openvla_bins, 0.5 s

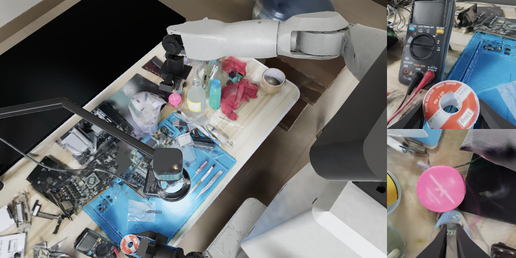R -65 -159 1076, -3 58 81, -95 -28 17, 10. L -181 345 849, -90 -9 42, 28 -86 42, 55. Camera 941, 0 -43 -90

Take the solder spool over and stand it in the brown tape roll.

125 122 84 127 127 123 32 157 105 117 129 146 161 42
